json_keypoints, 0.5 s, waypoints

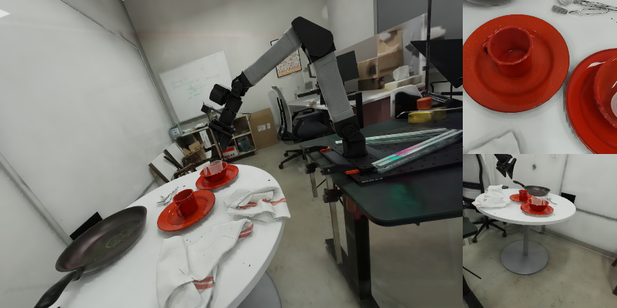R 445 -69 221, 69 8 -72, 9 -100 -2, 60. Camera 280 567 391, 22 -93 -30, -94 -12 -30
{"arm": {"points": [361.9, -79.0, 307.0, 441.2, -29.9, 221.7, 448.5, -109.1, 219.9]}}

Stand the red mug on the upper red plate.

{"arm": {"points": [346.9, -86.0, 335.3, 435.8, -43.0, 256.3, 438.5, -123.1, 256.3]}}
